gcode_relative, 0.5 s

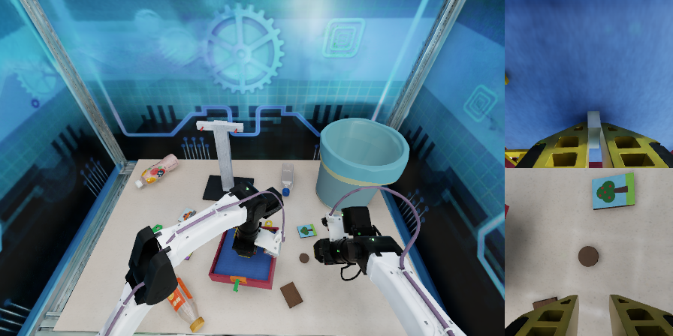R 279 -255 118, 39 26 -88, 17 -96 -21, 20. L 286 -26 108, -5 7 -100, -98 19 6, 8. Camera -42 -63 807, 69 3 -72, 2 -100 -1

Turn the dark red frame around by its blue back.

T1 G91 G1 X17.2 Y2.4 Z-9.5 A-4.7 B10.0 C-8.5 S20.2
T2 G91 G1 X-5.2 Y-7.2 Z-37.7 A3.2 B0.2 C-2.4 S0.0
